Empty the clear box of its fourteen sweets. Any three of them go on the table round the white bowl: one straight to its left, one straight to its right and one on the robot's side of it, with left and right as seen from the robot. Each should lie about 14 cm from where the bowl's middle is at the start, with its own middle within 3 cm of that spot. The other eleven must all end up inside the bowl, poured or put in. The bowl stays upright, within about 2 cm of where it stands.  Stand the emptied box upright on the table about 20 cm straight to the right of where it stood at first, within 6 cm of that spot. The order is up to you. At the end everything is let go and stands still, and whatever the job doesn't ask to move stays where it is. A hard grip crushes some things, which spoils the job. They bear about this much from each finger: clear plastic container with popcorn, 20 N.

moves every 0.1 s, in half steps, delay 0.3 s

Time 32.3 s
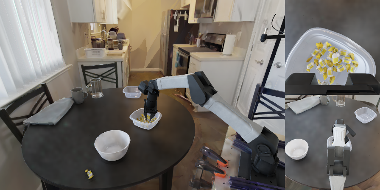C524 R509633448489594532599514494018

R496504499
R496502499
R496502499
R496502499
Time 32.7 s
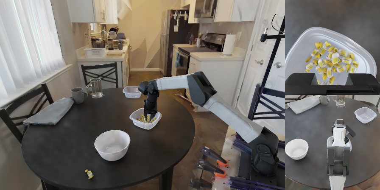C524 R509634448489594531599514494018

R496500500
R496496500
R495494502
R495490502
R497492503
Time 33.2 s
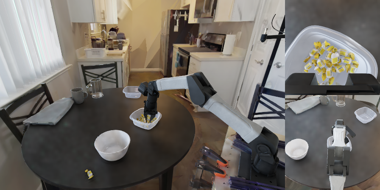C524 R509635448490595531599513494018

R497494501
R499496502
R499496502
hold
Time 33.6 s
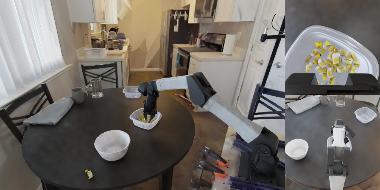C524 R508634448489594531599514494018

hold
hold
hold
R501508498
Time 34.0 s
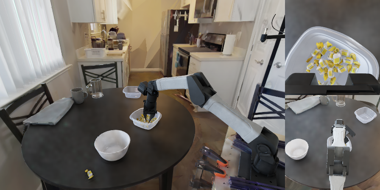C524 R508634448489594532599514495018

R499514497498500499500
R500520496
R497524497497500497500
R499526497
R499526497
R501522498
R500514500
R501514498
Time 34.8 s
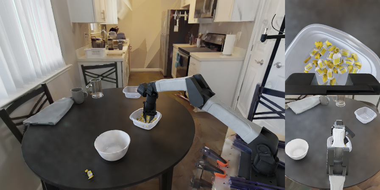C524 R508637448490595530599512495018

R503514497
R503514497
R503514497
R503514497
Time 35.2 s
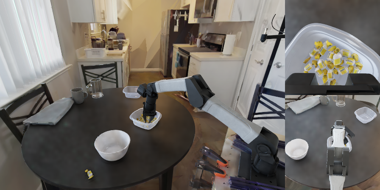C524 R507637448489595531599513495018

R504514495
R504514495
R505512493
R504510495
R501504496
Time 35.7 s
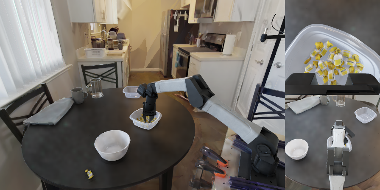C524 R507638448489594531599513495018

hold
hold
hold
R501498503500500500495
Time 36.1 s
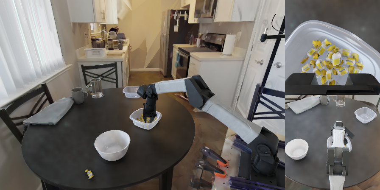C524 R508639447490595530599512495018

R501498503500500500495
R499498502500500500495
R499498502500500500495
R499498502500500500495
R499496502500500500495
R499496502500500500495
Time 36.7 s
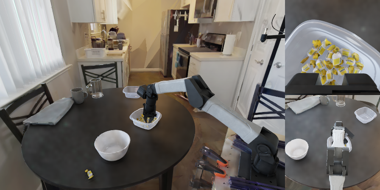C524 R508639447490595530599512495010

R499496504500500500495
R499496504500500500509
R499498504
R499498504
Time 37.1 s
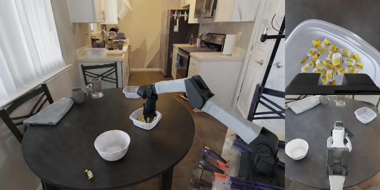C524 R508639447491595529599511495009

hold
hold
hold
hold
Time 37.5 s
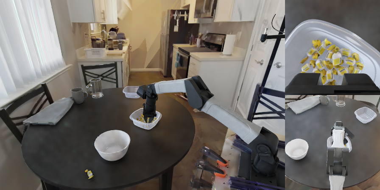C524 R508639447491595529599511495009

hold
R497484503503500503500
R495472507504500506500
R492434510509502510500
R492396510512502513500
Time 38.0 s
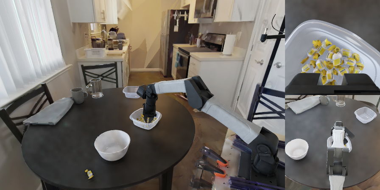C524 R508639448490595529599511495009

R489360485511504515500
R484330466513506520500
R486362471512508518500
R481404450506506513500
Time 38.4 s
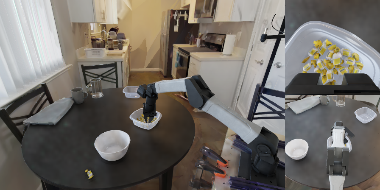C524 R508634447489594531599513495009

R487448428500504506500
R496472408493504502500
R496470429497504503500
R489456435500506506500
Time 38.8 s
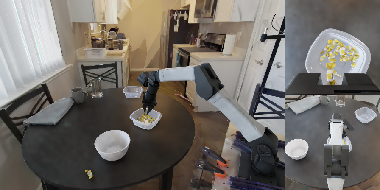C524 R505618441483592534598520494009

R488452433501508509500
R490454421501508509500
R491458436502506507500
R490462434502506507500
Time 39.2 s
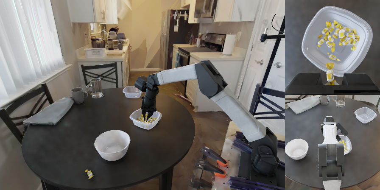C524 R504620428485594530598517493009

R493466431502508507500
R497468419502508507500
R495466438502508507500
R493464435503506508500
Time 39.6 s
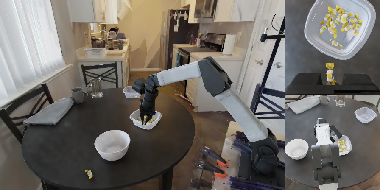C524 R502619415485595527598518492009

R495466431503506508500
R499468422502506507500
R495468438503506508500
R493470437503504510500
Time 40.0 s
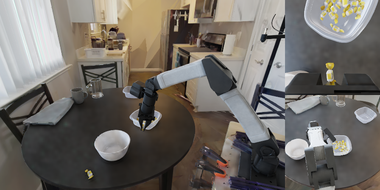C524 R501618405484595526598519492009

R496476434503504510500
R499478422502502507500
R499476437502502507500
R496486438502502505500
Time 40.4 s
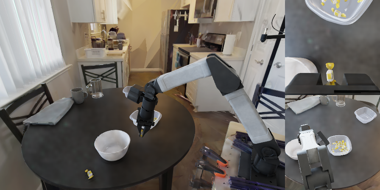C524 R499618393482595525598520492009

R496496438500502504500
R499504431501500503500
R501500442
R502518451501498496500
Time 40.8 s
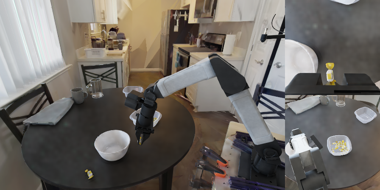C524 R497620382482596523598520494009

R503534460500498494500
R505550465500498489500
R504556467501498487500
R501546477502498490500
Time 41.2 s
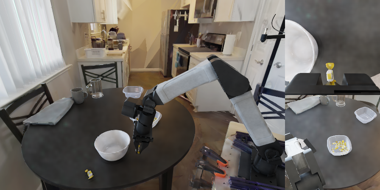C524 R496622372482596522598519498009

R495530490501500496500
R493518497503502499500
R494514500
R492514499503502499500
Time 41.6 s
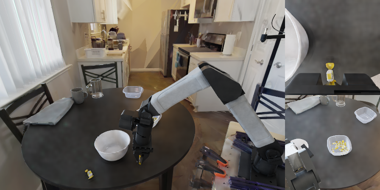C524 R497633367489597519599511501009

R492512499
R492510499
R496510499503502499500
R496510499
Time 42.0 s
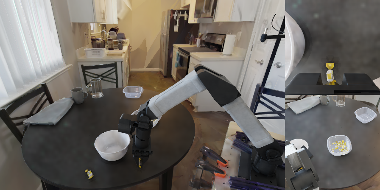C524 R496636367491598519600509500009

R494506500
R496500499
R494498500
R494494500
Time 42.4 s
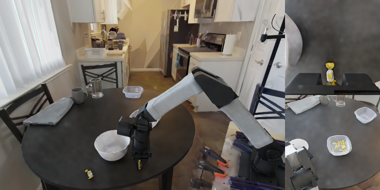C524 R497638367492598519600508500009

R494496500
R494494500
R496496500
R497496501
R499496502
R499496502
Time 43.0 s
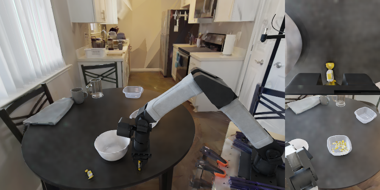C524 R496639366492598520600508500009

R500496500
hold
hold
hold
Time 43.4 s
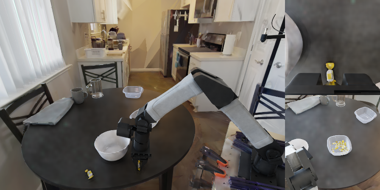C524 R496639367492598520600508500009

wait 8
R497490501500498500514
R496482500501498503513
R486446503502494512507
R477410504503490519500
R492386527507488520500
R515384549509488516500
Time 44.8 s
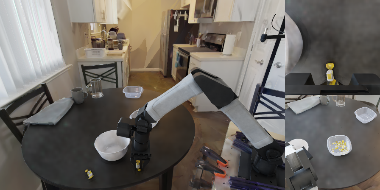C524 R496637367491597521600509500023

R532428571507490503500
R541474592505494493500
R541506598505494487500
R530512566503492488500
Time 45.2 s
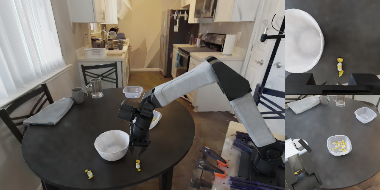C524 R493617371476594524597523504023

R518510563504490491500
R510508573503490493500
R507510585505490493500
R509516575504492491500
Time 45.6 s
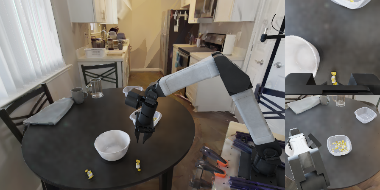C524 R498617385480594526598520504023

R514524572503490488500
R511526575503490488500
R509524585504488491500
R512524573502490490500
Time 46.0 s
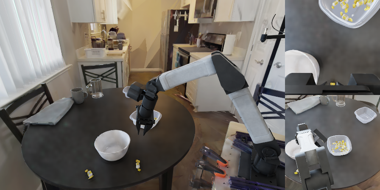C524 R499615397480593529598519506023

R514524574502490490500
R513524576502488490500
R510524584503488493500
R513524570501490492500
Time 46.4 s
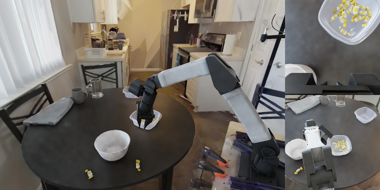C524 R500615409480593532598517509023

R515526570503492493500
R514526574503490493500
R512528584504490495500
R515528570502492494500
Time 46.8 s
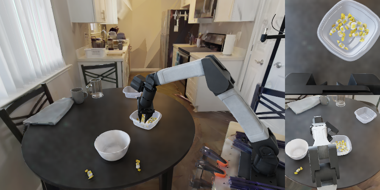C524 R501614421480591535598516512023

R517532571500494494500
R511536575502494494500
R510538584503494497500
R515540566500496494500
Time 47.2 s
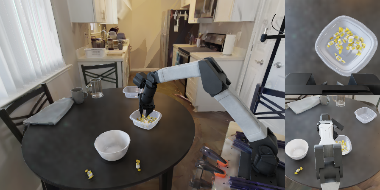C524 R501614434479590540598516514023

R514558553496498494500
R508568540494498493500
R507578531494498493500
R511576528492500493500
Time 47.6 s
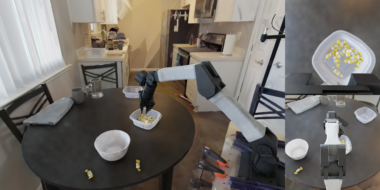C524 R502616445479588542598516514023

R511566526493500495500
R510548523
R509544514495498496500
R505544510495498496500
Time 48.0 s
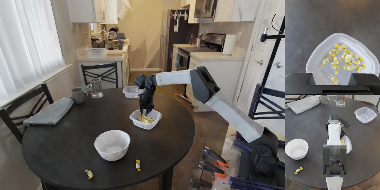C524 R502624448481589542598515513023

R504548506495496496500
R507552503493496495500
R507554503494496493500
R508558501492496493500
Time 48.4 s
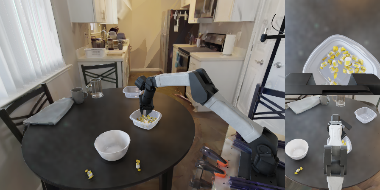C524 R502625450482589542598515512023

R508554501492496493500
R508544501493496495500
R508534501495498496500
R508532501495498496500
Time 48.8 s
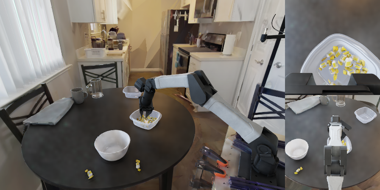C524 R502629450483590541598514512023

R508532501495498496500
R508530501495498496500
R508528501495498496500
R508520501
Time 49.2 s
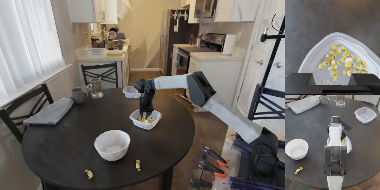C524 R502630450483590541598513512023

R506510502
hold
R499496502
hold
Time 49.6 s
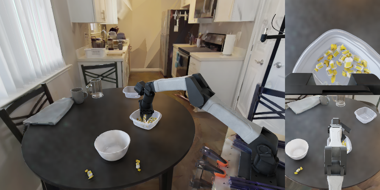C524 R503634450484591538599512513023

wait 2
R501508498
R501516498
R501522498
R501528496
R505534493495500496500
R508542490493500495500
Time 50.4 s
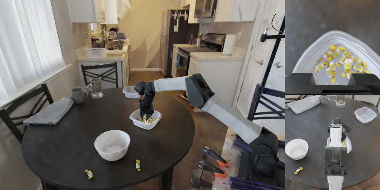C524 R502633451483590540598513513023

R507540492493500495500
R504524495
R500510500
hold
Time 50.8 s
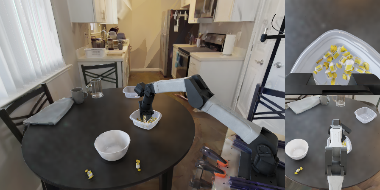C524 R503638450485591537599511513023

hold
hold
hold
hold
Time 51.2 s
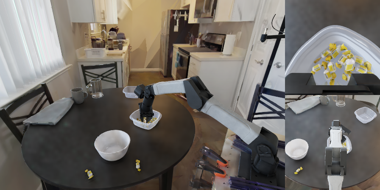C524 R503638450484591537598512513023

hold
hold
hold
hold
hold
